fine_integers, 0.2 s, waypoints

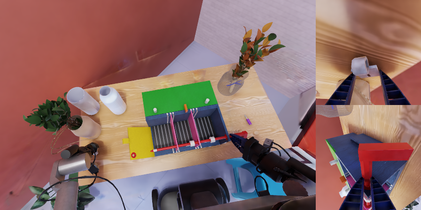R 260 -196 144, 75 30 -59, -62 2 -78, 12. L 366 547 18, 35 15 -92, -38 92 0, 47. Camera 199 138 895, 37 -2 -93, -19 -98 -5
26009,-19639,14430,-16931,14818,-5186,1155,36592,54662,1796,-5390,27018,1105,4738

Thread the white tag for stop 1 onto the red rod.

25971,-19681,14416,-17026,14897,-5047,0,36524,54471,3739,-5236,27085,998,356
